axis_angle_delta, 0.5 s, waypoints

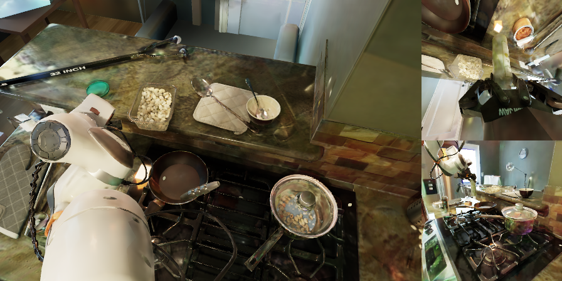R 607 443 287, 62 33 -71, -48 88 -2, 52. Camera 219 2 896, 57 17 -80, 30 -95 1

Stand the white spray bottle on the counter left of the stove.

position: 3.9 5.1 -12.5; rotation: 0.33 0.04 0.94 2.9; gripper: 1.2
